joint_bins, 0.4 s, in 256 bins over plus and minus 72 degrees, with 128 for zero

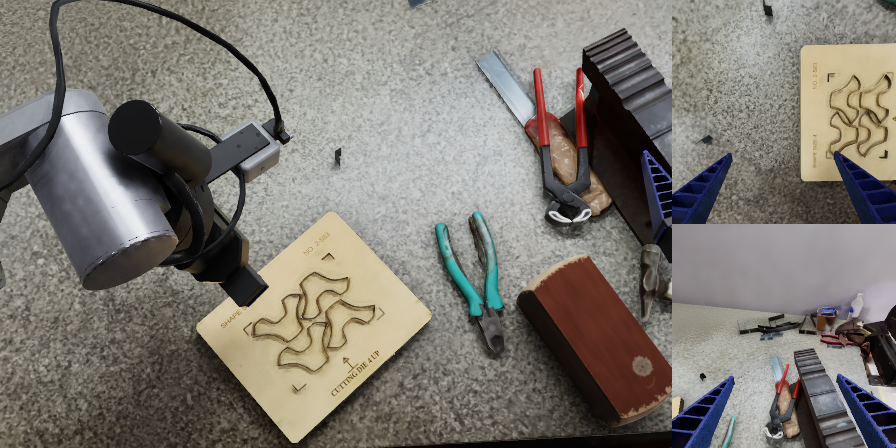R joints -10 -55 -40 -136 -70 71 -76, 441 -315 257, 92 28 -28, 28 -96 -3, 103. L joints -103 67 -76 -101 103 76 78, 413 115 105, 17 -20 -96, -76 -65 0, 102. Camera 200 6 819, 30 -1 -95, -3 -100 0

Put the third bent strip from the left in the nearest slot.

done
